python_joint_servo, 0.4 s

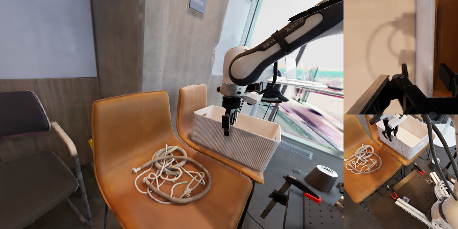R joints -6 37 -4 -99 -2 125 -16, 609 -104 107, -20 -2 -98, -14 99 1, 50. Camera 426 483 407, 62 -67 -41, -69 -71 12
arm.servo_j([-0.102, 0.654, -0.061, -1.722, -0.035, 2.185, -0.272])
arm.gripper.move(0.050)

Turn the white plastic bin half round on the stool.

arm.gripper.move(0.006)
